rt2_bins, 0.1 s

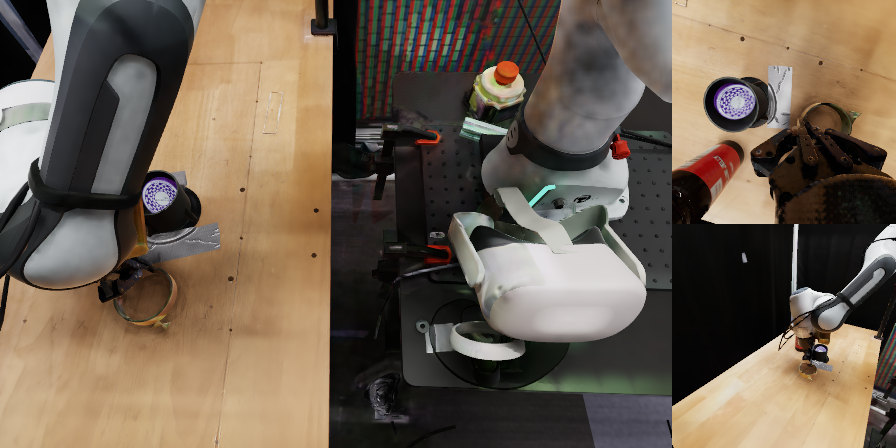R 573 197 38, -17 -12 -98, -34 94 -6, 4. Camera 274 405 621, 3 -46 -89, -100 -7 0

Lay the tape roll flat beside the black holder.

0 128 128 128 129 127 128 254
